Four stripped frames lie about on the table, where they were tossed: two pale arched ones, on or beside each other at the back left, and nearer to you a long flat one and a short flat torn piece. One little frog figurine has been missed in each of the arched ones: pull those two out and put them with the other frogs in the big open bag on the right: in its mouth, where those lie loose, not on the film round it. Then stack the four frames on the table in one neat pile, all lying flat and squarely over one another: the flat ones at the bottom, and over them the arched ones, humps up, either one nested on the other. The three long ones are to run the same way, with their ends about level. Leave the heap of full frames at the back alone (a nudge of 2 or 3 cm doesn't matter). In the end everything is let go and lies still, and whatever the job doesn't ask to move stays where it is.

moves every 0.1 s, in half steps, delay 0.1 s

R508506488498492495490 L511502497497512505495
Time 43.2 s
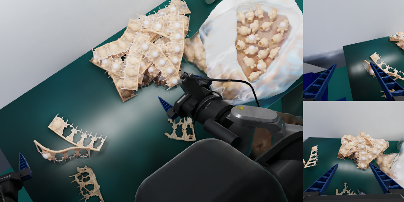C576 R513759324442560555571503571101e615698272 L392758266471559576592497538101e467721180

R515510479497486489490 L522506491494526512495
R524516470497478485478 L540514484490544520487e464478434
R528518463495474484483 L551518479487556525490e455470425
R536522456493468478469 L555522472485560528484
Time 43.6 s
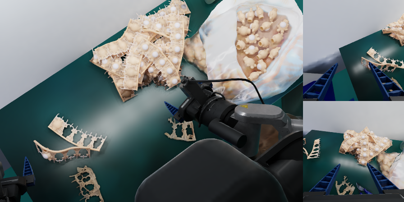C576 R516761319441566547562500578081e618692277 L398759264482559579598510515090e463719173

R539526450492466476477 L555518476486558527489
R539526450493464474475 L555518476486558527484
R539524450492464476486 L554516478486560527489
R538522452492464476486 L555518476486560527484
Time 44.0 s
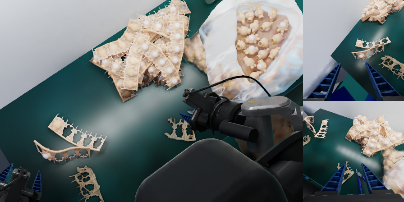C576 R524767308445578529541496591047e620680288 L409762260503565576591530470070e456714165

R541524451492464476493 L554516478486560527490
R538524452492464476500 L555514481486560527485
R540526453492464476500 L554510483487560529489
R529534461495468479500 L555512481487560529484
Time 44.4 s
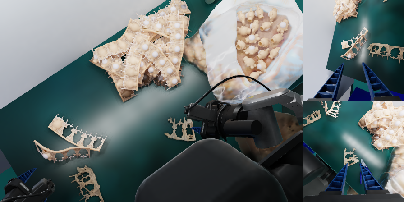C576 R533772297454588510516497599037e617673297 L420765255520575564562541433051e448709162

R522542466496472482500 L553512480487562529489e451464491
R509542473496480487500 L553512480488562528489e446460492
R503538481497486489500 L554512478487562529494
R496530491498494495500 L554514478487562529500
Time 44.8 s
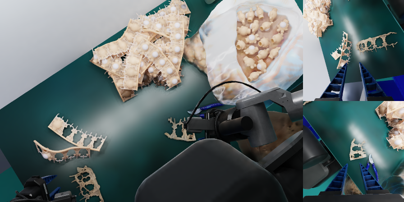C576 R537780291465594499497500600037e613675301 L431768251528585545517542411034e440703161

R491524495 L552512482488562528500
R494514499 L552512482487562529500e450468524
R498506499 L552512482487562529500e446464531
L551512479487562529500
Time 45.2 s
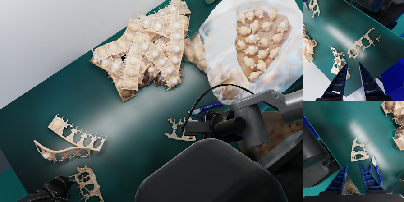C576 R536784290466594498496501600037e611679301 L442771247524594525469532410033e433699165

L553512480487562529500
L556512484488562528500e473494558
L556514484488564528500e472496567
L545530483488560528500
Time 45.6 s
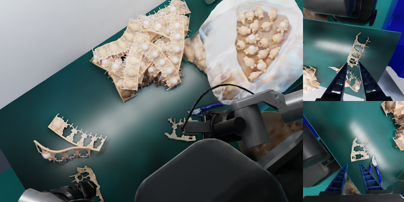C576 R536784290466594498496500600037e611679301 L452774242511599508429513431033e428698174

L548544486490554524500
L530546490494530512500e499508545
L509542496496510503500e491494527
L494524499
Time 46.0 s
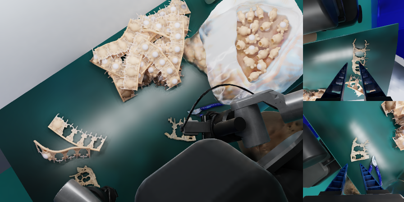C576 R536784290466594498496500600037e611679301 L459782240500600501411500455033e427700184

L496508498
hold
hold
R496514500 L500514500
R489528499 L500528500
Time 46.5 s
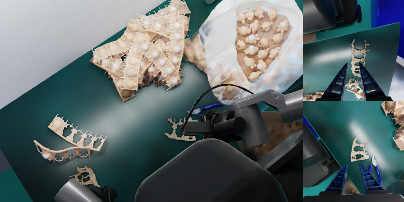C576 R536785290466594498496500600037e611680301 L459784240499600500411499455033e427700185

R481546497 L504548497500498500500
R475556496 L505560496e503504513
R481544497 L504548493e495498518
R487528498 L496528498
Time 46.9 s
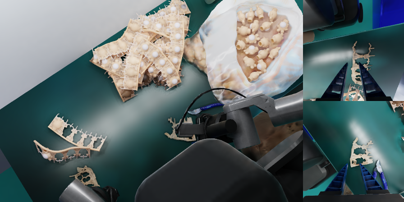C576 R532794290466594498496500600037e607687299 L459793239500600500411500454033e428702186

R493516501 L498516499
R494510499 L500510500
R497504501501500503463 L500504500500500500468
R498500499501500503463 L501502498501500498468e495494506
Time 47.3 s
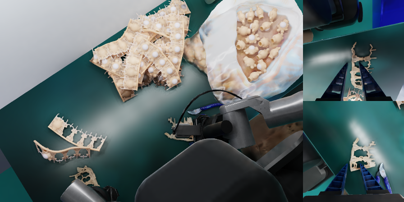C576 R531797290466594498496500600030e606690298 L459796240499600500411499454026e428701187

R503500499500500500477 L501502498500500500481e493494505
R503500499498500499479 L498500499500500500491
R503500499498500499479 L500500500500500500491
R502500501500500500479 L500500500500498500491
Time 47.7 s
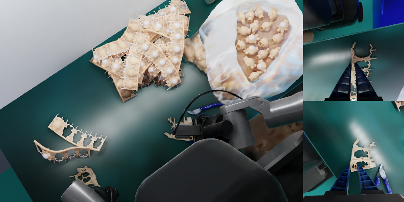C576 R531797290465594498495500600022e606690298 L459797239500600501411500454010e427701188

hold
hold
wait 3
L500480500
L500462500
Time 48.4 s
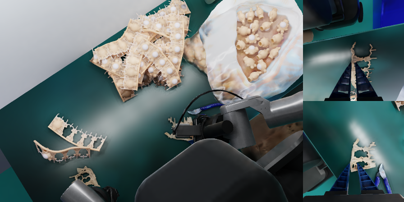C576 R531797290465594498495500600022e606690298 L459796239500600500412500453010e427701188

L507452517500476500491
L515452532500452500491e498498530
L525470544503442499491e508508542
L522488545502438501491
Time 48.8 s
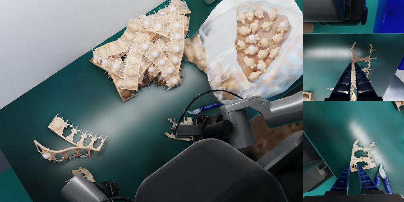C576 R531797290465594498495500600022e606690298 L461788243500600500425500433010e427701191

L524500541500436500491
L523500543502436501491
L525500540500434500491e520512544
L525500540500434500491e515504550
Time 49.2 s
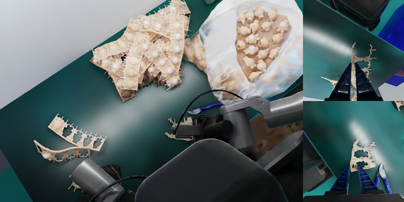C576 R531797290465594498495500600022e606690298 L466787251499600500465500406010e433706198

L520498544502438501491
L524498541500436500491
L522498540500434500491e514496552
L521498542500436500491
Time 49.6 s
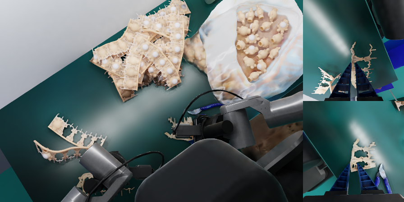C576 R531797290465594498495500600022e606690298 L471787259500600500514500401010e437707208

L521500542500438500491
L524500541500436500491e521496547
L522508540499436502491e525496544
L522518540501438503491
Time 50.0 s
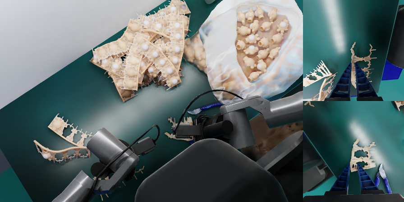C576 R531797290465594498495500600022e606690298 L476788267500600499558499419010e441707216

L514538525500462500491
L507554508501488498491
L497540496e494488515
L501520494e485478521
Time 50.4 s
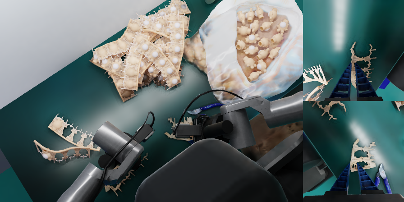C576 R531797290465594498495500600022e606690298 L478795272500600500575500434010e447708220

L492504503499502502523
L496502500499500502523
L497500501500500500518
hold
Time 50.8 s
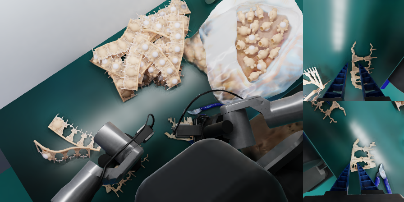C576 R531797290465594498495500600022e606690298 L478797271500600499575500434030e445706223

hold
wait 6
L500482500
L502464501
L493436501505504503500
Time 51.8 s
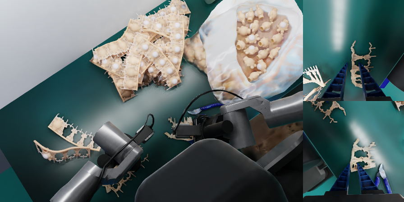C576 R531797290465594498495500600022e606690298 L478794271500600499575499434032e443705222

L482418495511510505500e441450506
L451436486525524513506e417438478
L423462479536538521506
R500480500 L415482465538542522523
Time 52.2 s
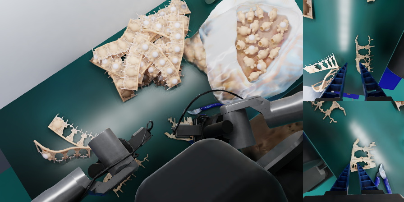C576 R531797290465594498495500600022e606690298 L471781271494599513566514426036e431696218

R500460500 L421488462539542520520
R477434488502488501490 L418494458539540520531
R456420475502478501490 L421496457537540519521
R413446451501456503490 L420496454537540519516
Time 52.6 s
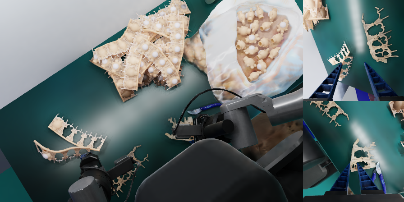C576 R529788288467594497491500600022e605687301 L454778266488588546538547420071e420690196

R388480433499438502490 L420494454537540519506
R368492423499432502490 L386490450546538524500e641534235
R368494428501432503490 L341492429554540535500e609484288
R375498429501436503490 L339506433551536537500e565474374
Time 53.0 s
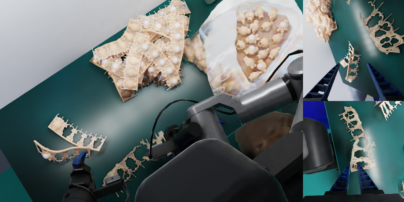C576 R509784274472594483450501587022e586694307 L447776265499574568513567427081e428694165

R384502436501440503490 L364514455545536535500e527488451
R426512460501462503490 L415520486527524521500e504506500
R463522485502486501490 L460524508509508509500
R494518495 L495512518
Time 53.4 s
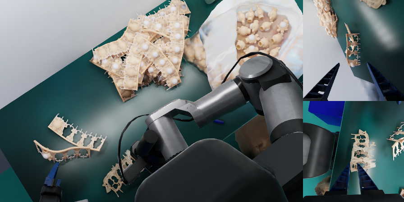C576 R491786264478594474425500566022e563699308 L427778260502557582489582444081e435693154

R494504495 L505504507
R497498496
R497498496
R497498496
R497498496
R497498496
hold
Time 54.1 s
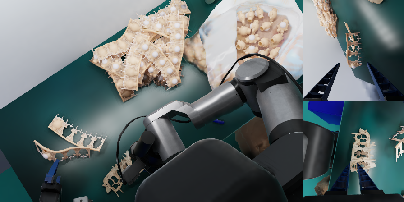C576 R491787264479594474424501565022e562700307 L427779262502556583488582445081e435694155

hold
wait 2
R496512498 L499508511
R494524495499500502490 L501516521
R494536495 L500524538503502499500
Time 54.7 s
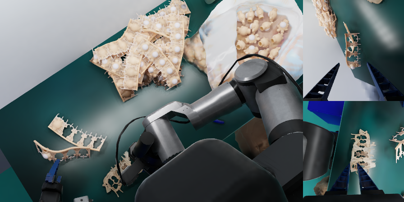C576 R490788263478594474424500565022e561700306 L427781262502556582488582444081e435696157

R498542495 L501532550
R500530496 L501526546
R504516497 L501518537
R501506498 L500512522
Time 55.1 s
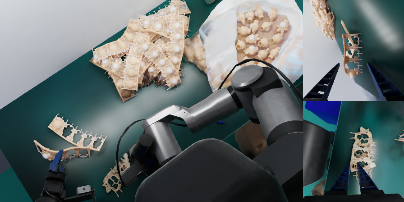C576 R489794262478594474424500565022e560703304 L427786270503556583488583445081e435701164

L499504515
R502502501500500500516 L501500507501500498460e490496511
R502502501500500500516 L500498504501500498460e489494508
R502502501500500500514 L499498502501500498460
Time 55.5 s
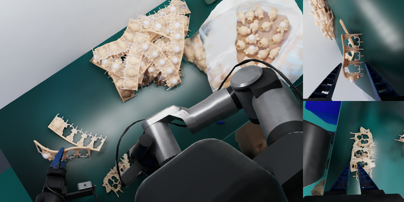C576 R489795262477594474424500565029e560703304 L428787273504555583488583446062e434702167

L497502496500500500460
L497502496500500500460
L496502498498500499460
L496502498
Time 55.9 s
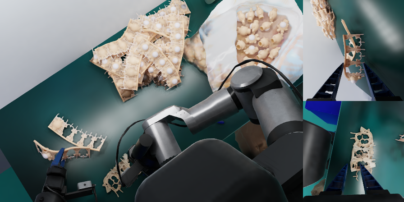C576 R489795262477594474424500565037e560703304 L428787273504555584488583446056e434702168

L496502498
L496502498
L496502498
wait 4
R506482505 L499484497
R511462510 L499466497
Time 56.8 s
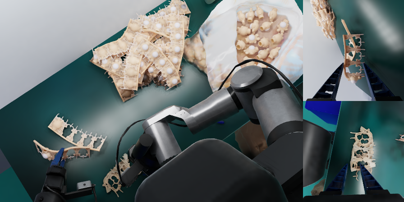C576 R489794262478594474424500565037e561702304 L427787273504556583488583445056e433701168

R510430525500502500500 L521434511503504499490
R509406539498504499500 L541410526505510498490
R498398569497512492500 L583420540505524496490
R489398591495518484500 L615442552503534495490
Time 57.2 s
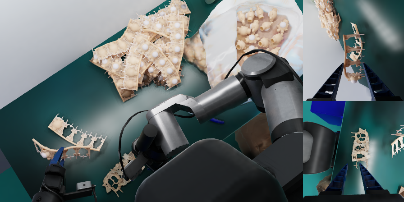C576 R493781268480594473425504566037e564696310 L431776274507557582487582444056e429695165

R477398605496522482500 L635448561503540495490
R476400612497522480500 L635450561503540495490
R477400610495522479500 L633450560504540493490
R476398609495524479500 L636452559504540493490
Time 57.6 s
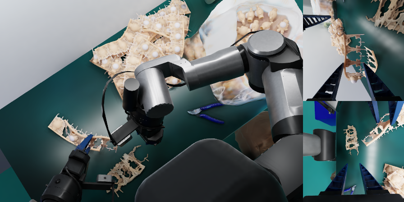C576 R492762287491595470438519576037e560683318 L455768284529557577476582448056e421690178

R476398607495524479500 L637452557504540493490
R477400605495524479500 L638450555502540492490
R478434583496522482500 L634452553503540495490
R480468561495520484500 L628454552503540495490
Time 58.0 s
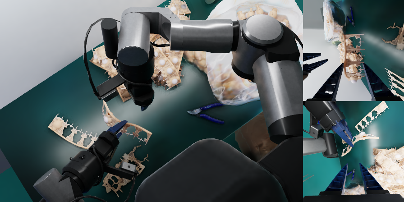C576 R490743308502594466455531584037e551673321 L481761294551555566468583455056e417685199

R489506521496510491500 L598464537503530495490
R494526495 L566472525503520499490
R500522487e500500500 L536486509501510498490
R502508492e499492502 L521488502503506499490
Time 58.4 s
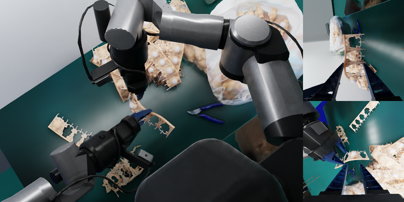C576 R488744312504593464463535586037e546672320 L496756301562554557463584461056e419679218

L511494497
R497496501 L514492498
R496496498 L514490498
R496498498 L514490498
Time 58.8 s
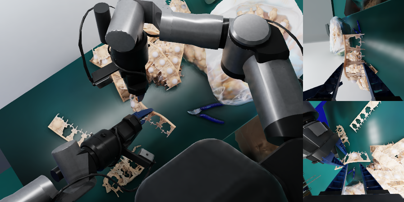C576 R488745312505593464463535586037e546671320 L497756301562555557462584461056e420679219

L512492499
L507496499
L504498500
hold
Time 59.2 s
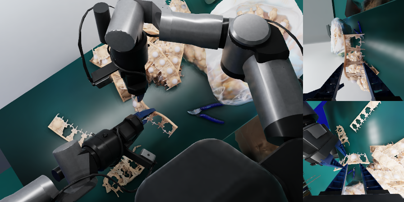C576 R488745312504593464463535586037e545671320 L498755301563554556462584462056e420679219

hold
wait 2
R500510496
R500522491
R502540483
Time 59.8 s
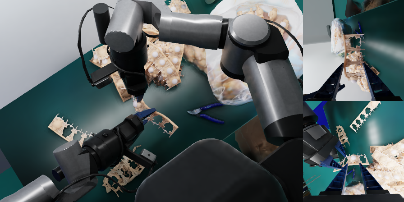C576 R487746312504593464462535586037e545671320 L498755301563553556462584462056e420679219

R502550479
R503542481
R504528488
R503516495
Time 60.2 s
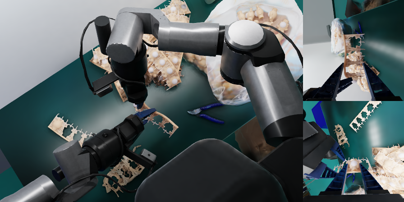C576 R487753308504593464462535586037e545675319 L498755301563553556462584462056e420679219

R502510496
R501506498500500500463
R501504498500500500463
R504502497498500499475
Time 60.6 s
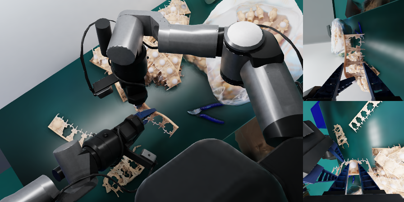C576 R487755308504593465462534586026e545676319 L498755301563553556462585462056e420679219

R504502497498500499476
R502502496498500499476
R502502496
R497498496
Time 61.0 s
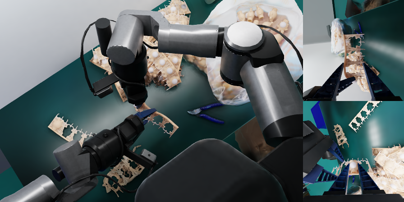C576 R487755308504593464462534586025e545676318 L498755301563553556462584462056e420679219

R494496495
R485488494
R476482494
R480474499
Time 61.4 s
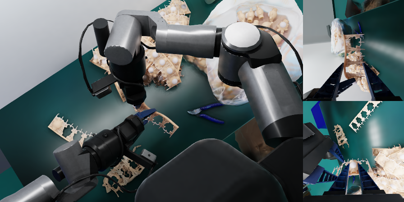C576 R486754307505593464463535586025e543676318 L498755301563553556462584462056e420679219

R486472511
R492482512
R495492509
R497496505
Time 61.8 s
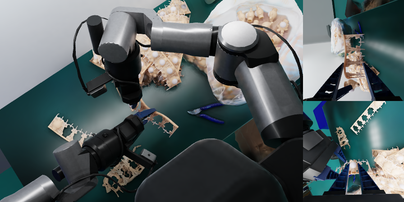C576 R484751307505593463462536585025e541674318 L498755301563554556462584462056e420679219

R497496505
R497498505
R497498505
R497498505
R498498504
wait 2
